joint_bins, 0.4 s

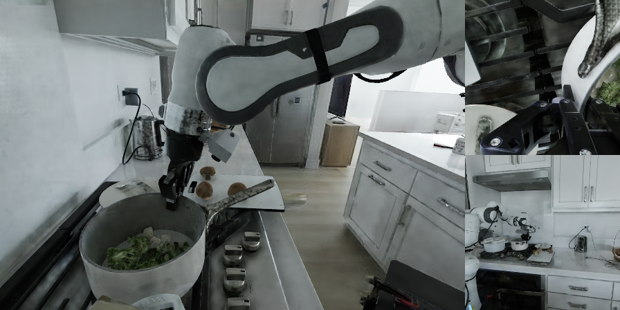R joints 22 16 8 -98 2 124 -4, 589 346 133, 12 15 -98, -53 85 6, 7. Camera 225 584 408, 61 -71 -35, -75 -66 5

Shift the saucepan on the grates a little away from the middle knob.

128 128 128 129 128 127 128 101
